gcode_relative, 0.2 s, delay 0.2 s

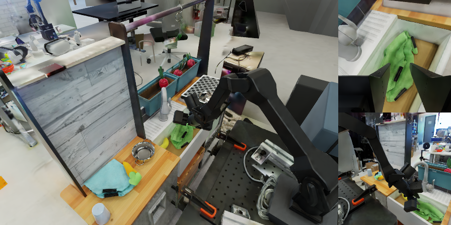R 482 -232 27, 49 -42 -76, -82 -53 -24, 35. Camera 164 368 676, 45 -61 -65, -80 -59 0

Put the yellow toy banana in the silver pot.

G91 G1 X15.0 Y42.0 Z-9.0 A6.7 B0.7 C-5.2 S35.6
